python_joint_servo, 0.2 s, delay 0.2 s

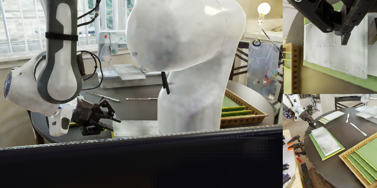R joints 42 28 3 -139 -64 117 -89, 367 119 48, 35 -76 -55, -2 58 -82, 32. Camera -407 143 433, 93 -14 -34, -15 -99 0
arm.servo_j([0.728, 0.492, 0.054, -2.422, -1.121, 2.051, -1.548])
arm.gripper.move(0.032)

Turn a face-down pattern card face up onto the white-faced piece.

arm.servo_j([0.662, 0.385, 0.036, -2.535, -1.204, 2.266, -1.455])
